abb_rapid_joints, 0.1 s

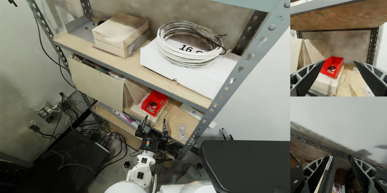R joints -115 -94 117 -91 56 18 34, 374 -302 -5, 99 9 -12, -7 -45 -89, 51. L joints 136 -84 -83 -131 -1 -8 -5, 353 114 189, 97 -25 3, -25 -97 4, 78. Camera 21 159 800, 61 1 -79, 1 -100 0
T_ROB_R: MoveAbsJ [-115.5,-93.8,116.5,-90.6,56.1,17.8,33.5], vmax, fine, tool0;
T_ROB_R: g_MoveTo 51.4;
T_ROB_L: MoveAbsJ [136.1,-84.4,-82.7,-131.2,-1.4,-7.9,-5.0], vmax, fine, tool0;
T_ROB_L: g_MoveTo 78.2;

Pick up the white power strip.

T_ROB_R: MoveAbsJ [-113.4,-95.4,118.0,-88.2,61.8,21.2,34.4], vmax, fine, tool0;
T_ROB_R: g_MoveTo 51.1;
